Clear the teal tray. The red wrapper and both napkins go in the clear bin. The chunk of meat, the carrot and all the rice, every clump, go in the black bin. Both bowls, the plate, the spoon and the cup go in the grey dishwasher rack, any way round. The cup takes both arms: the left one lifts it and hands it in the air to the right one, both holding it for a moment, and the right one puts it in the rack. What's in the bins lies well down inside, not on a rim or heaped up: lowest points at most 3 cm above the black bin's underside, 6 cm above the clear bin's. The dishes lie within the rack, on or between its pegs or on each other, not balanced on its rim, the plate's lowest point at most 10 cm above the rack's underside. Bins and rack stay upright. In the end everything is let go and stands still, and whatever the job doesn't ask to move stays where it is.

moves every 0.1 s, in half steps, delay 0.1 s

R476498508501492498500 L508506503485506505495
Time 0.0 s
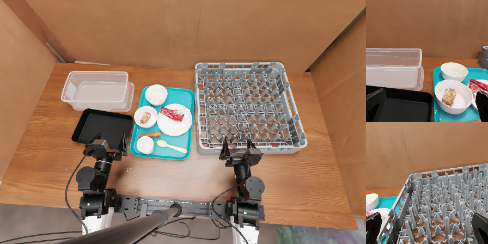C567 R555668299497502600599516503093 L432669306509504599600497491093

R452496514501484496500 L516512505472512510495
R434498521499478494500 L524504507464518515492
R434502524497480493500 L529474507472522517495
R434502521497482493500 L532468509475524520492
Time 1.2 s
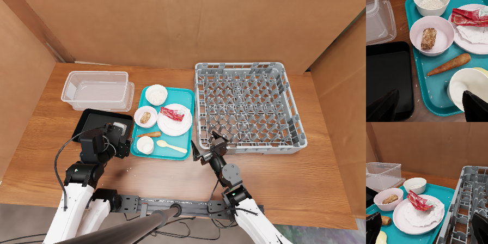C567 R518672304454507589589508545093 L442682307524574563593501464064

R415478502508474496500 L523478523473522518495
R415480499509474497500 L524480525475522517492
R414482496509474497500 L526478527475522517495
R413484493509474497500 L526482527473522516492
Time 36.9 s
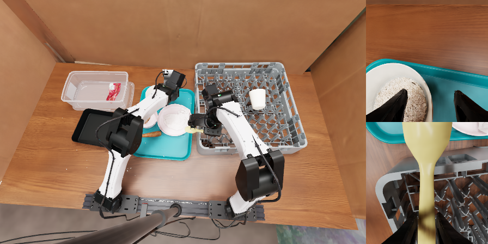C567 R532687313499600497514503599018 L481703383482572567598515511050

R525478502506492506490 L501506491
R521478502507492504490 L504504493
R517478499507492504490 L505500496
R516480501507492504490
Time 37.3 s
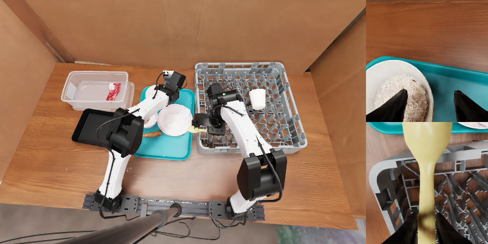C567 R535687314499600497511503599018 L481704382481572566598516511050

R519478500504494505490
R517478499504494505490
R511478502507494504490
R504478501507496504490
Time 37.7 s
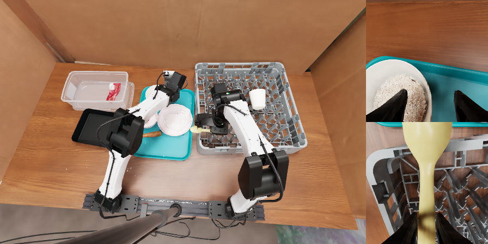C567 R538687315499600497510503599018 L481704382481572566598516511050

R500478500507496504490
R500478500507498504490
R500478500507498504490
R501478498507498504490
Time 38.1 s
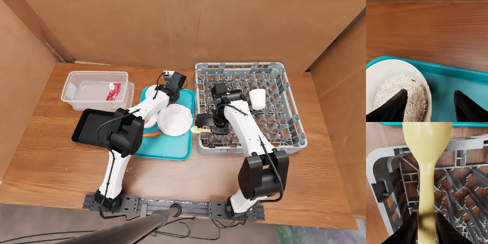C567 R538687315499600497509503600018 L481704382481572566598516511050

R500480500507498504490
R500486500
R498494499
hold
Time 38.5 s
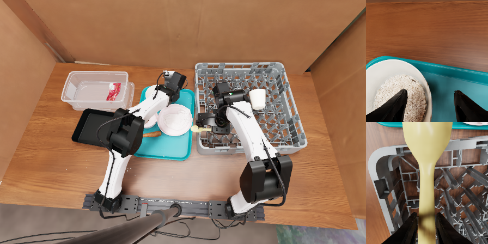C567 R538684315497600500508500600018 L481704382481572566598516511050

hold
hold
hold
R524502507498498499490 L496520502
R547504512498494499490 L492542504
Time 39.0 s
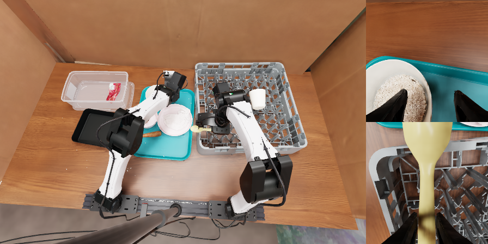C567 R539684315497600500508500600018 L481704382481572566598516511050

R569504519500490500490 L489554505
R576506523500484500490 L487564501
R555506522500484500490 L488552500
R544522524498482499490 L491534499
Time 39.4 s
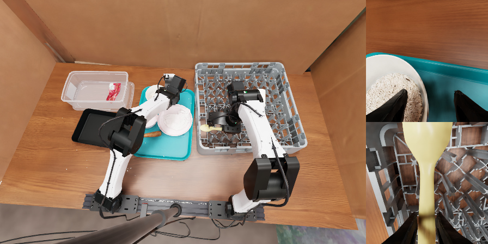C567 R551684316497600500506500600018 L481711381481572567598516511050

R538536525498484499490 L493520503
R529542521497488501490 L495514504499502502494
R516540515497492501490 L495514504499502502494
R503532507496494499490 L493514503497500501492
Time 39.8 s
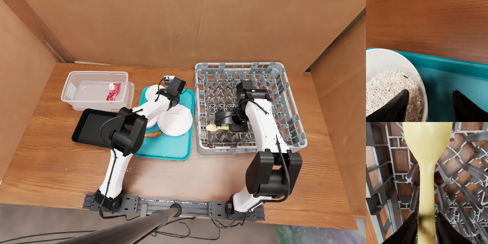C567 R556687319497600501500499600018 L481712381481572567598516511044

R499528502494496501490 L493514503497500501494
R499526502494498501490 L493514503499502502492
R500524500494498501490 L495514504499502502494
R500524500493498500490 L493512503499502502492
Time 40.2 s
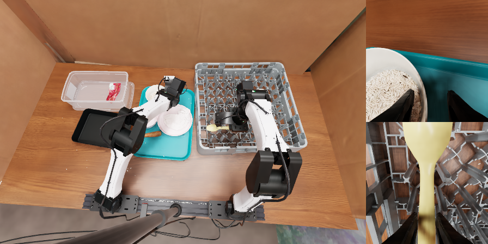C567 R556688319497600501499499600018 L481713381481572567598516511034

R500524500 L493510503497500501494
R500520500 L494510501497500501470
R500510500 L496510502497500501472
L499508502498500499492
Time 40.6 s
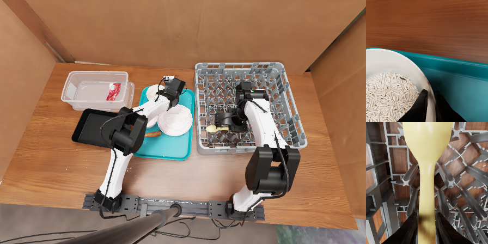C567 R556690319496600498499501600018 L480713382480572567598517511009

L500508500498500499493
L502508501497500498493
L500508500
L502496501
L500484500
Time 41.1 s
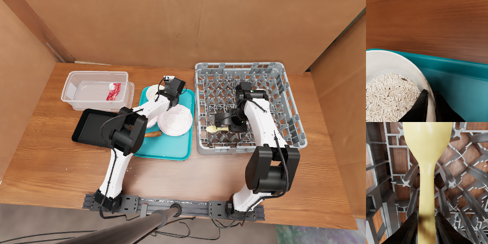C567 R556691319496600498498502600018 L480713382480572567598517511008

L500456500
L502430501
L505404503
L508382510511500495494
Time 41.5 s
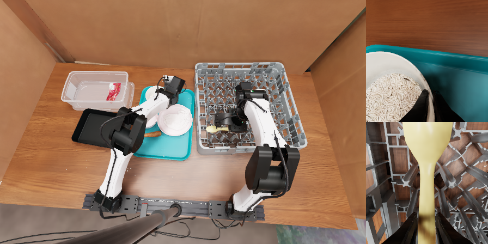C567 R556691319496600498498502600018 L479713379479577560598520508007

L510364521519498493494
L510354525523496491494
L508354524524496492494
L506358523524496492494
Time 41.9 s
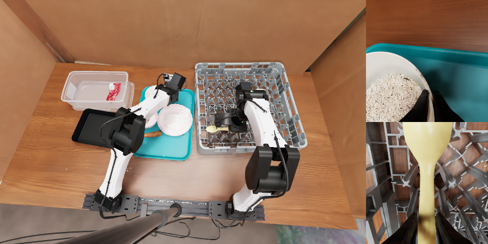C567 R556691319496600498498502600018 L480708379479579558598521506007

L505360522524496492494
L505360522527496492494
L506362520527496492494
L503364517524496492494
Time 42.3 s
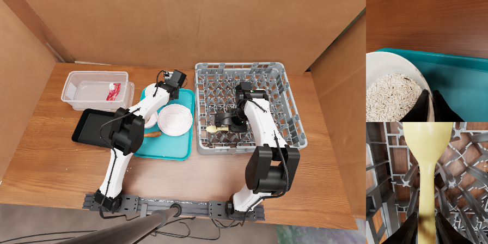C567 R556691319496600498498502600018 L480706379479579558598521506007

L504358519527496492494
L506358520527496492494
L503364517527496492494
L502366518527496492494
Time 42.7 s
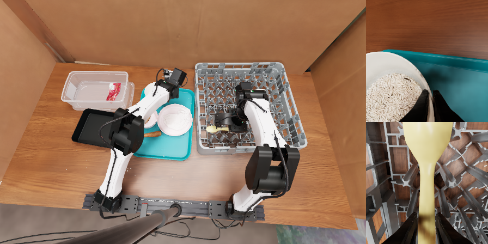C567 R556691319497600498498502600018 L480703380479579558598521506007

L502374516527496492494
L503374517527496492494
L502374516524496492494
L502374516524496492494
L502380516524496492494
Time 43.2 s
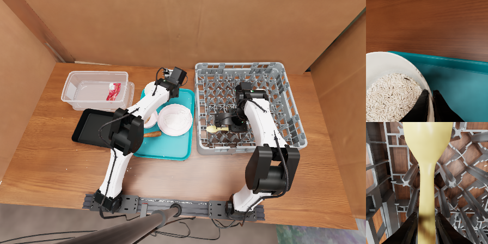C567 R556691319497600498498502600018 L480699380480578559598520507007

L500402512520496494494
L498436506514496497494
L499474502507498500494
hold
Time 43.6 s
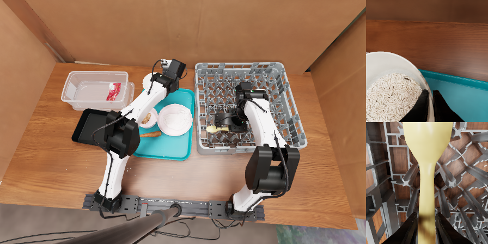C567 R556691319497600498498502600018 L480685383481572567598516511007

L502512497
L503512495
L503512495
L501514496
L499512497
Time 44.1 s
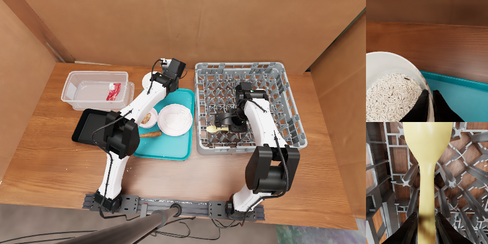C567 R556691319497600498498502600018 L480685383481572567598516511007

L498512496
L499508497
L499508497
L501504498
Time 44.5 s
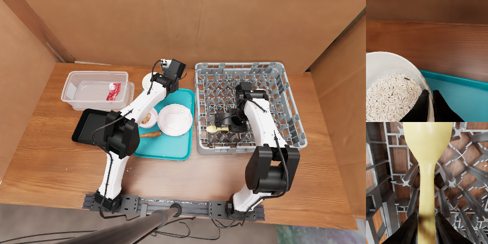C567 R556691319497600498498502600018 L480687382480572566598517511007

hold
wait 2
R497530505 L477488487498492492494
R494558506 L454472475499484483494
R492572497 L450460470500482478494
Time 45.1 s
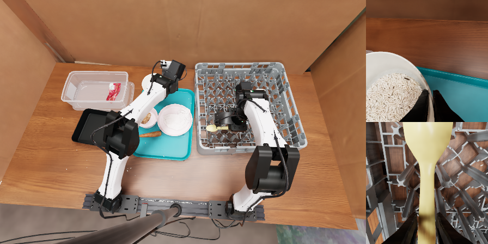C567 R557693322497600503498497600018 L478688380480574564598516512007

R493576478490502501490 L438442474504478472494
R493572481493502500490 L433440470504476469494
R493558481493502500490 L448458473500480474494
R494552480491502499490 L449466471500480474494
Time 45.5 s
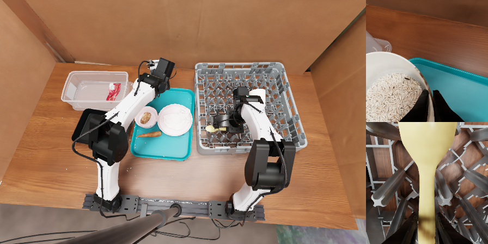C567 R556702322496600502499498600018 L468678376481575564597504524007

R494546480491500499490 L447474465497478472494
R496544481491500499490 L443474463497478472494
R496540481491500499514 L438470464499476468494
R499536480492500497511 L436474463499476468494
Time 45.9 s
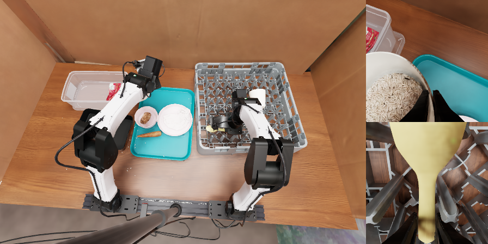C567 R555704322495600502499498600019 L458673370482577562593493536007

R502530479492502497508 L437488458499474466494
R504524479492502497500 L435500457497474465494
R504504479492502497500 L437512458497474465494
R504484479492502497500 L440514463500474464494
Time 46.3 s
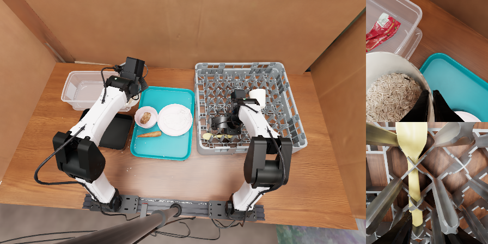C567 R555705322495600502498498600028 L446672363485579559585480549007

R505454482493502496500 L450516467499478468494
R504426491 L459516471498482470494
R503404509507502497500 L463514476499484473494
R501398513510502499500 L459520475502486468494
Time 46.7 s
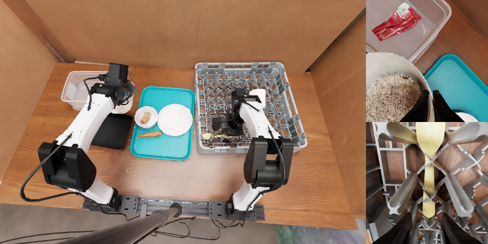C567 R556699318496600494498506600028 L436674357487581557575470559007

R500398512513502499500 L453526474505488463494
R499428509513502499500 L450534470509492453494
R501456506510502499500 L454538472511500447494
R500476500506502499500 L463540473513506444494
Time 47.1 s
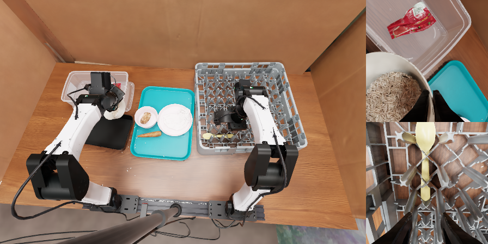C567 R556688320497600497498503600028 L424678353496578562562453563007

R501480498 L470542473514510442494
R500480500 L475540472515512441494
R500480500 L478536471518514440494
R500482500506502499500 L480526475519516438494
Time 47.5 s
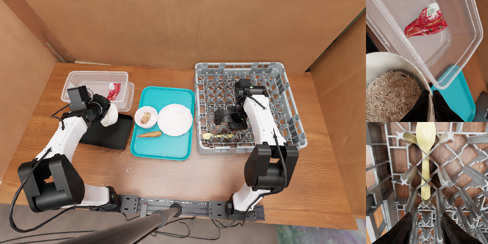C567 R556688320497600497498503600028 L413686349512570570546434559007

R500486500 L483520475519516438494
R500490500 L488514478519516438494
L491518477517518434494
L494518477515518433494
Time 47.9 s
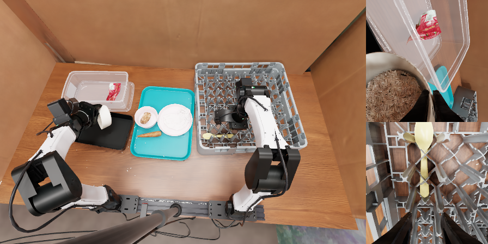C567 R556686320497600499499501600028 L404686346527555579529417548007

L494510477516516432494
L495504475518516433494
L495502475517516430494
L496506473514516432494
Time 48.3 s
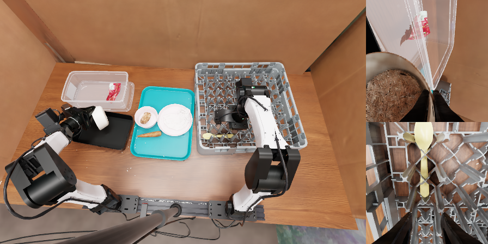C567 R556686320497600499499501600028 L397685344539535585508407535007

L500512471509518436494
L504514472504518440494
L511516476500516452494
L513516477497516457494
